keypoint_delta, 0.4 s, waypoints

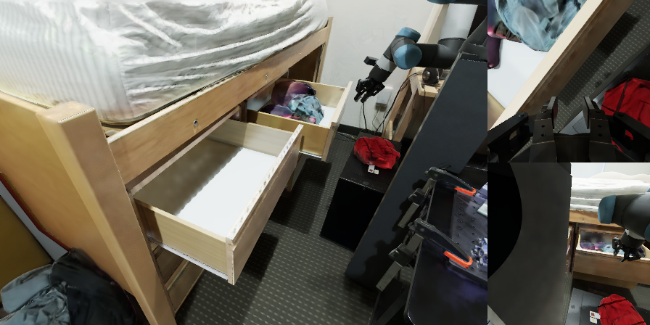R 552 402 1052, -25 95 20, 95 21 22, 32. Camera -18, 1 60 80, 100 -2 0

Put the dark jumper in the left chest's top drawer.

R380499533467483460439482523
